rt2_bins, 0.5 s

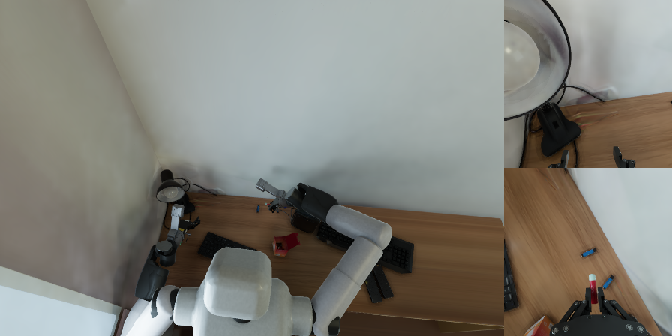R 491 -84 151, 28 31 -91, 86 -50 9, 9. L 401 293 127, 81 -10 -58, -13 -99 0, 70. Camera -89 -8 1362, 54 2 -84, 9 -100 3

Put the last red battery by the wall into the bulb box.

0 106 119 133 117 134 145 255 128 128 128 128 128 128 0
